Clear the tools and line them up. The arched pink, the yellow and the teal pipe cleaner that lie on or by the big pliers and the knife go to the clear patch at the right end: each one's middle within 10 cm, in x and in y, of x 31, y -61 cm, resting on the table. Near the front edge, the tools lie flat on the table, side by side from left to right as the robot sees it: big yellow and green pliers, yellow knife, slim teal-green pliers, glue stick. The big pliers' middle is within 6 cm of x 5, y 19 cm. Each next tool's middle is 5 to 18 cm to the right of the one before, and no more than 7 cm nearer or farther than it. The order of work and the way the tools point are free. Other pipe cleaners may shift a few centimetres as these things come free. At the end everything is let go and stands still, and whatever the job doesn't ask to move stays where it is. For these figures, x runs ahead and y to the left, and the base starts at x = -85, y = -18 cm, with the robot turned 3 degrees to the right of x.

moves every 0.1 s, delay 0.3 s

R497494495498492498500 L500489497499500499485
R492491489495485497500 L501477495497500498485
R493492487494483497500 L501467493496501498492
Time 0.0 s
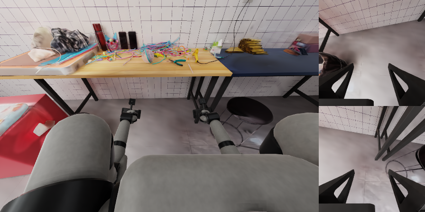C546 R586653387510564576598481503090e579602268 L450653386489566574598519498089e460601268

R493496488494485497500 L500465492496501498500
R493497489495487497500 L499466492497501498500
R493494490495487498500 L500466492496501498500
R493493490495487498500 L501465492495501497500
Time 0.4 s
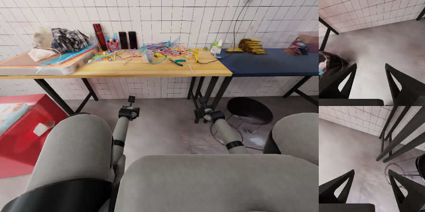C546 R584648384500567574595478520089e587599266 L451644383489569571598518497073e458601267

R494494490495487497500 L500461493496501497500
R493495490495487498500 L501460493497501497500
R493495489495487498500 L502462492496501497500
R494493490495487497500 L502463493496501497500
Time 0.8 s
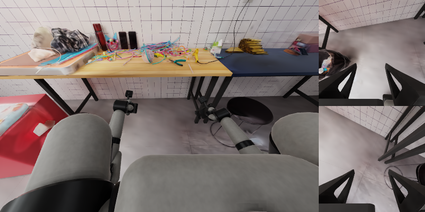C546 R583645381490571570590476537089e595595264 L450631380491574566599516496073e455600268

R493494490495486497500 L501461493496501498500
R494494490495487498500 L502460493496501497500
R495494489495487498500 L502461493497502497500
R493493490496486498500 L495460494499502499500
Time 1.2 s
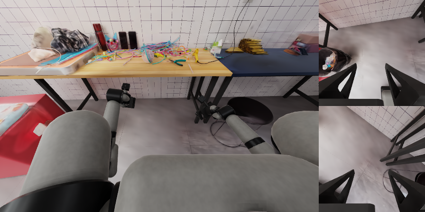C546 R580641378481575563581475554089e603589264 L450617376493579561599513495073e452596272

R495496493497491499500 L494477494497500501500
R496495492496492498500 L496475494498501500500
R497495494497495498500 L500480495496499500500
R494490494498492499500 L500475494497501498500
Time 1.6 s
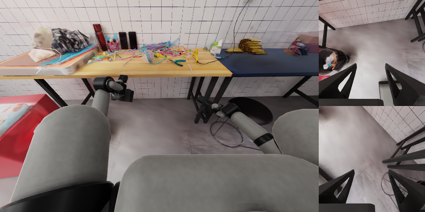C546 R578639375473579556570476568089e608582265 L451604374498580559599509492073e445589276

R497493495498495499500 L502479494496499499500
R495492492496492499500 L500474493497502499500
R496494494497494499500 L499480494496499500500
R494490493497492499500 L498473493498501499500
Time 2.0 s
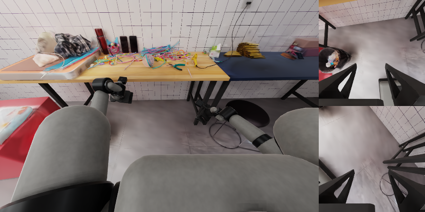C545 R574650372471581552564476573089e602585264 L446609372499582557599508491073e438592275

R495492494498494499500 L499479494496498500500
R493491493497492499500 L501475493497501498500
R495494494497495500500 L501479495496498499500
R493491493497492499500 L500474493497501498500
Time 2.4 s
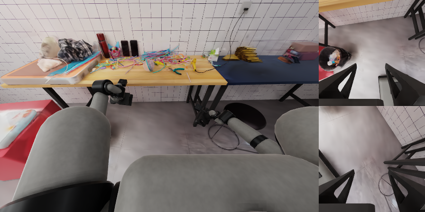C546 R570658369467583546556477580089e600585264 L443612366499584554599507492073e436592269

R494492494498494499500 L499480493495498500500
R493490493497491499500 L499473493497501499500
R494492494497494500500 L499480495497499500500
R495494496498497500500 L501486496496498501500
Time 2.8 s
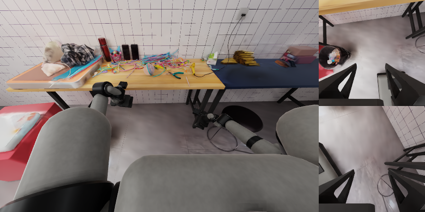C545 R573662371465584541548479585089e600582270 L446610367501586552599504491073e439587271

R494492494498494499500 L499481494497499499500
R494492494498494499500 L505482494496500498500
R494487495497492499500 L502474494497501498500
R493491495498494500500 L501479495497499499500
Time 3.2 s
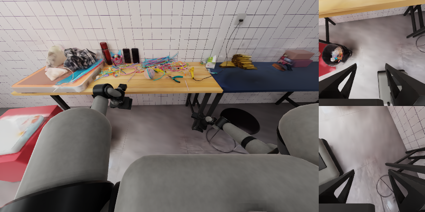C546 R571675363464586537543480588089e594588268 L444619361500587549599505491073e437592266

R493488493497491499500 L500473493498501499500
R495490495498494499500 L500480494496499500500
R495488497498493499500 L501478494496499499500
R492485493496488499500 L500476493496499499500
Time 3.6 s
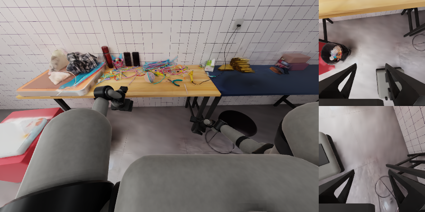C546 R570683364462587531533482592089e589589275 L445622362502589546600502491073e437593268

R488481489495483498500 L501472493496500499500
R487477490494481497500 L501481495497500500500
R485478488494481497500 L499489497
R486482486494481498500 L501496498
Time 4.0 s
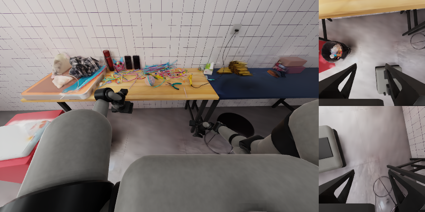C546 R572692362462590522519485597089e584589283 L447626360503590543600501491073e440594267

R495485484494481497500 L501499498
R503486485494482495500 L501501498
R498486485494481496500 L501501498
R495485484497481497460
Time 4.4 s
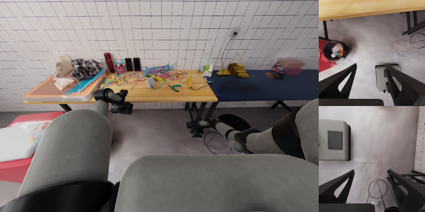C546 R565689357462592505493492599089e580585287 L445626360503591542600501491073e437593267

R494484483500480497460
R498484481501480498460 L501498500
R501485480501481498479
R499484480502481498495
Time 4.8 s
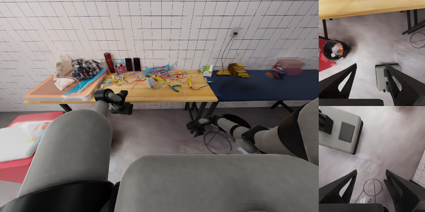C546 R563683352467594492467497594066e586581287 L445627360503591541600501491073e438593267

R496484480502480498500
R498485481502480498500
R499485481502480497500
R498485480503480497500
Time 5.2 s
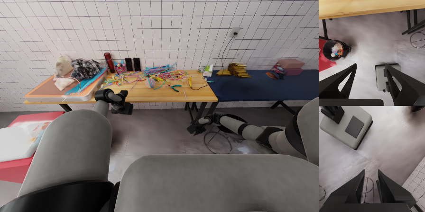C546 R561677346472595487443495582034e593577284 L445627360503591541600501491073e438593267

R498485480503480498500
R499486480502481498500
R499486481502481498500
R496486481502480498500
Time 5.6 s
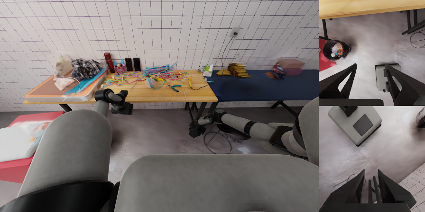C546 R559670339478596484423493563034e599572282 L445627360503591541600501491073e438593267

R496486481503480498500
R497486480503480499500
R497486479502480499500
R499486480502481498500
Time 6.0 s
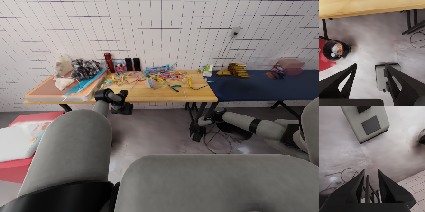C546 R557665332485597483409493540034e602567280 L445627360503591541600501491073e438593267

R497485481503480498500
R497485481503480498500
R497486480502480498500
R496486480502481498500
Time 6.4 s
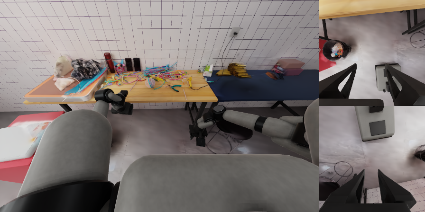C546 R555659326491598485401493513034e605563279 L445627360503591541600501491073e438593267

R496486480502481499500
R499491486501488499500
R500493488500490499500
R500493487501489498500
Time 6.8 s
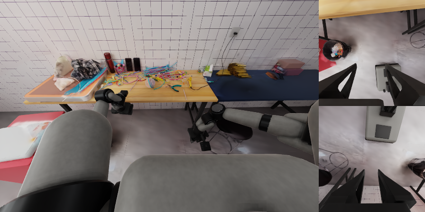C546 R553653319497599488401496485034e607558278 L445627360503591541600501491073e438593267

R498492486501488499500
R499495490500492499500
R501496492500494499500
R500496491500493499500
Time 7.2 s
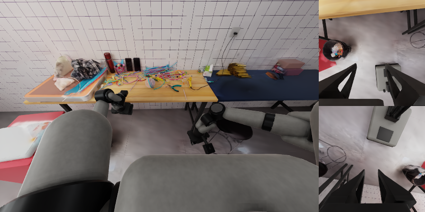C546 R552649315500600490405497470034e608556278 L445627360503591541600501491073e438593267

R500496490500492499500
R500496490500493499500
R499496490500493499500
R500497492500495499500
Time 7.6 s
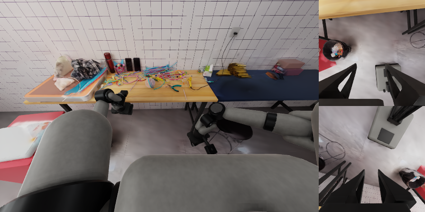C546 R551647313502600492408499461034e609555277 L445627360503591541600501491073e438593267

R501499494
R502501495
R502501496
R502501496
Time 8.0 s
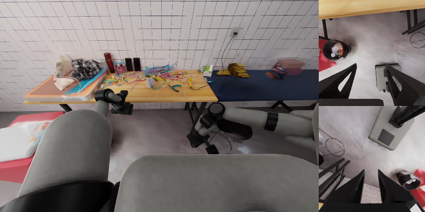C546 R550645311503600494411500455034e609554277 L445627360503591541600501491073e438593267

R502501496
R501501497
R501500498
hold
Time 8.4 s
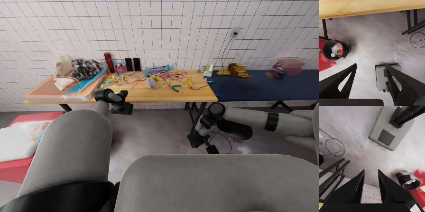C546 R550646310503600493411500454034e609554277 L445627360503591541600501491073e438593267

B505500500
B510500500
B515500500
B518501501
B519501501
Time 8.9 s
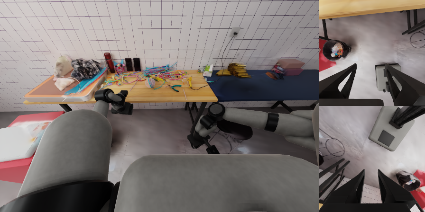C546 R551646310503600493411500454034e609554278 L445627360503591541600501491073e438593268

B519501501
B519501500
B519502500
B519502501
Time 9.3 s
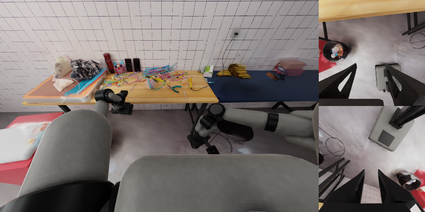C545 R550647313504600493411500454034e609555280 L445628362503591541600501491073e437594270

B519502501
B519502501
B519501501
B519501501
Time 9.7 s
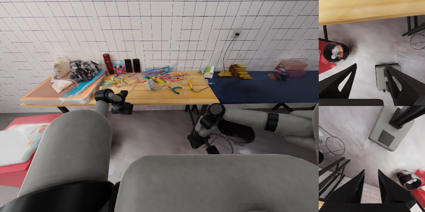C546 R549648310504600493411500454034e608556277 L443629360503591541600501491073e436595267

B519501501
B519502500
B519502500
B519502501
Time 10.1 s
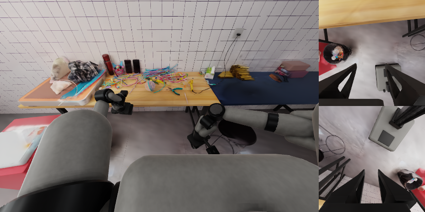C546 R546647311504600493411500454034e605556278 L440629361503591541600501491073e433595268

B520502501
B520502501
B520502501
B519502501
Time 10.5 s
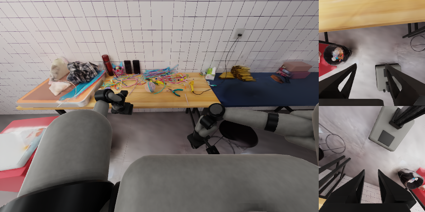C546 R552649307504600493411500454034e611557275 L446630357503591541600501491073e439596265

B519502501
B519501501
B519501501
B519501501
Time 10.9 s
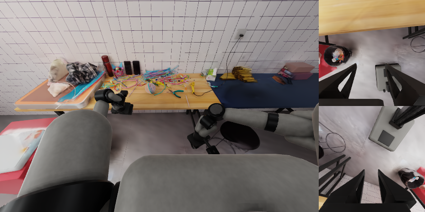C545 R548646311504600493411500454034e607554278 L443627361503591541600501491073e435593268

B519502501
B519502501
B519502501
B519502501
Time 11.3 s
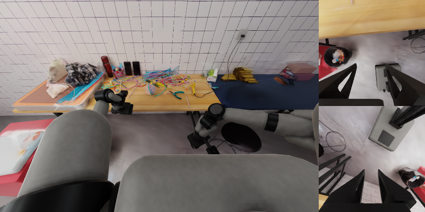C546 R545646310504600493411500454034e604555277 L440628359503591541600501491073e432594267

B519502501
B519502501
B519501501
B519501501
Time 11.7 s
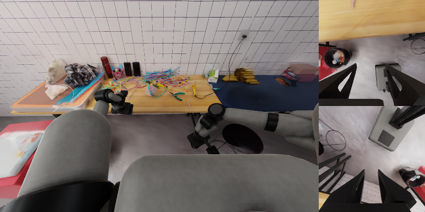C546 R548647310503600493411500454034e606555278 L442628361503591541600501490073e435594268

B519501501
B519502501
B519502501
B519502501
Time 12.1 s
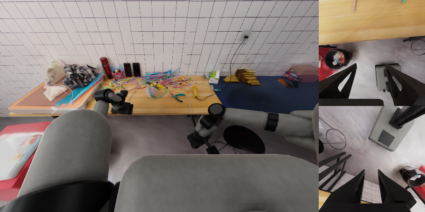C545 R550645306503600493411500454034e608554273 L444627356503591541599501490073e437593264

B520502500
B520502500
B520502501
B519502501
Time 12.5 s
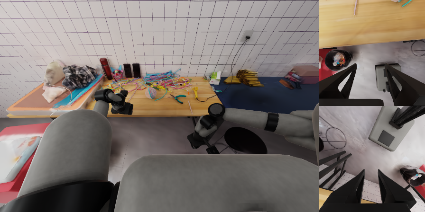C546 R551646311504600493411500454034e610554278 L445627361503591541600501491073e438593268

B519501501
B519501501
B519501501
B519502501
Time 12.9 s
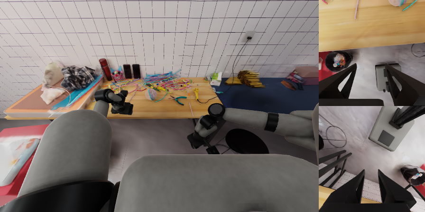C545 R549645312504600493411500454034e608554279 L444627361503591541600501491073e437593269

B519502501
B519502501
B519502501
B519502501
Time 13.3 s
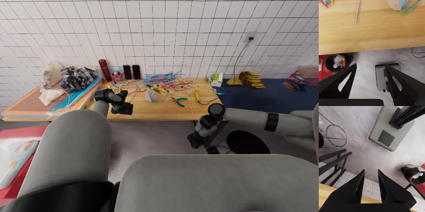C545 R550646311504600493412500453034e609554279 L444627360503591541600501492073e438594268

B519502501
B519501501
B519501501
B519501501
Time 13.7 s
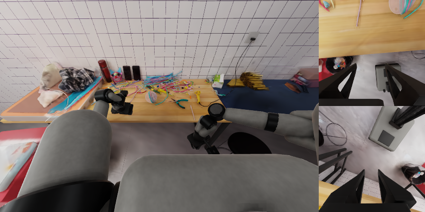C546 R553645312504600493412500453034e612554280 L447627361503591541600501491073e441593268

B519502501
B519502501
B519502501
B520502501
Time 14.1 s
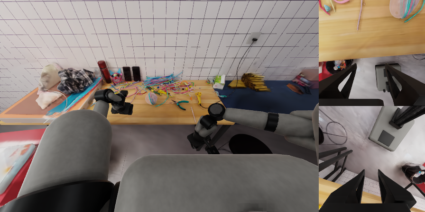C545 R551644312504600493411500454034e609552279 L445625361503591541600501491073e438591269

B520502501
B520502501
B519501500
B519501501
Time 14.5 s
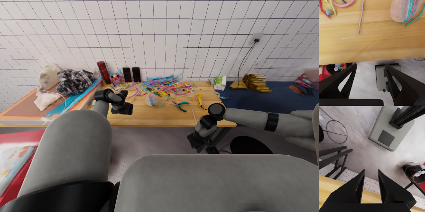C546 R551646311504600493412500453034e610554279 L445627360503591541600501491073e439593268

B519501501
B519502501
B519502501
B519502501
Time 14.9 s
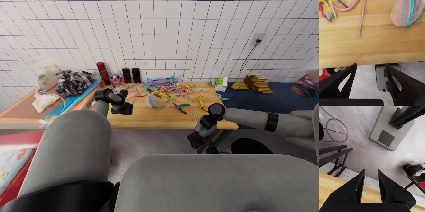C545 R550646312504600493411500454034e608555279 L444627362503591541600501490073e437594270

B519502501
B519502501
B519502501
B519502501
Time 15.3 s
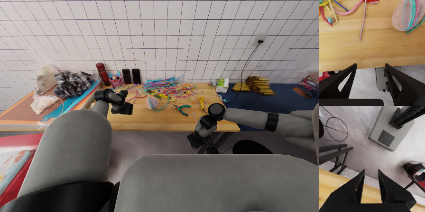C546 R551646313504600493412500453034e610555281 L445628361502591541600501492073e438594269

B519501501
B519501501
B519501501
B519502501
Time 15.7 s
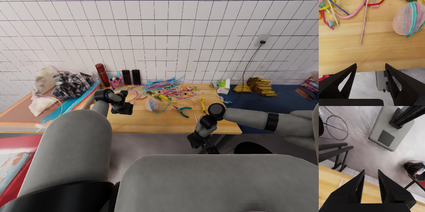C545 R547645311504600493411500454034e606553279 L441626361503591541600501491073e434592269

B519502500
B519502500
B519502501
B520502501
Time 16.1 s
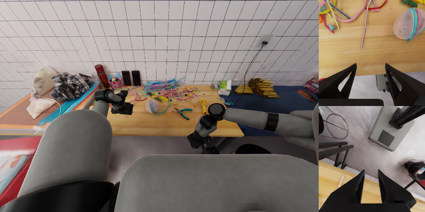C546 R552646311504600493412500453034e611555280 L446628360502591541600501492073e440594267

B520502501
B520501501
B519501501
B519501501
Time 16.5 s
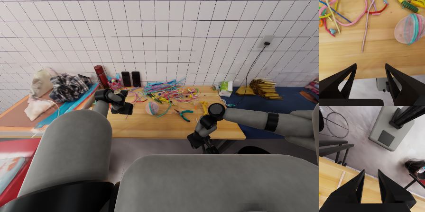C545 R550645313504600493412500453034e609553281 L444626362503591541600501492073e437592269

B519502501
B519502501
B519502501
B519502501
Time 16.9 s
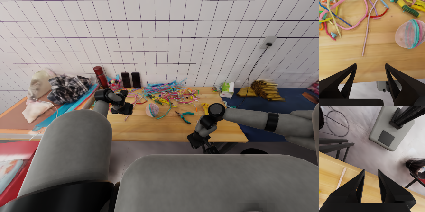C546 R550646309504600493411500454034e609555277 L445628359503591541600501491073e438594266

B519502501
B519502501
B519502501
B519501501
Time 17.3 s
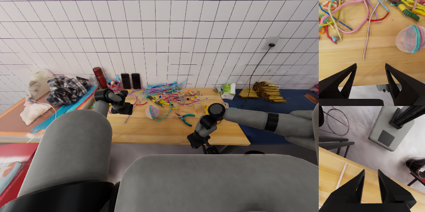C545 R550646312503600493411500454034e608554280 L444627363503591541600501490073e437593270

B519501501
B519501501
B519502501
B519502501
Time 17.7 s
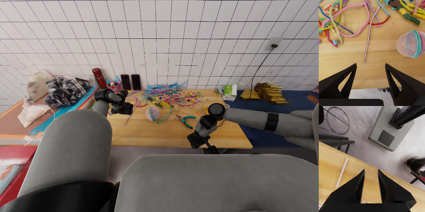C546 R551647314504600493411500454034e610555281 L445628363503591541600501491073e438594271

B519502501
B519502501
B520502501
B520502501
